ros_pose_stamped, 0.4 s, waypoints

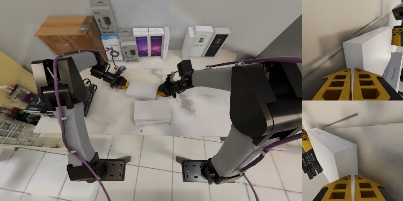R 376 -28 30, 7 79 -61, -26 -58 -77, 0. L 419 155 29, -12 -81 -57, -16 -55 82, 0. Camera 84 3 525, 43 2 -90, 1 -100 -2
right_pose: {position: {x: 0.3757, y: -0.0282, z: 0.0296}, orientation: {x: -0.888, y: 0.131, z: 0.026, w: 0.440}}
right_gripper: {position: 0.0000}
left_pose: {position: {x: 0.4193, y: 0.1553, z: 0.0287}, orientation: {x: 0.881, y: -0.100, z: -0.017, w: 0.463}}
left_gripper: {position: 0.0000}

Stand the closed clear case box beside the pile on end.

right_pose: {position: {x: 0.3780, y: -0.0141, z: 0.0627}, orientation: {x: -0.883, y: 0.086, z: 0.014, w: 0.460}}
left_pose: {position: {x: 0.4150, y: 0.1346, z: 0.0639}, orientation: {x: 0.865, y: -0.115, z: -0.013, w: 0.488}}
